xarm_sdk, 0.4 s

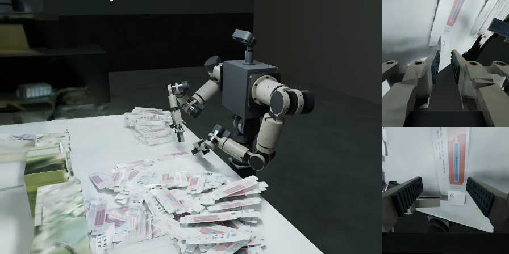R 349 -126 81, -8 39 -92, -7 -92 -38, 63. L 276 -71 38, -11 -88 -46, 37 -47 80, 17. Camera 944 1677 861, -32 -88 -34, -94 34 0
right.set_servo_cartesian([349.3, -125.6, 80.7, -157.2, 6.0, -2.1])
right.set_gripper_position(705)
left.set_servo_cartesian([276.4, -71.0, 38.0, 120.0, 22.2, 5.1])
left.set_gripper_position(195)

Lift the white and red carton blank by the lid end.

right.set_servo_cartesian([349.0, -125.7, 80.6, -157.3, 6.1, -2.0])
right.set_gripper_position(725)
left.set_servo_cartesian([272.2, -85.2, 26.6, 120.7, 23.2, 5.9])
left.set_gripper_position(200)
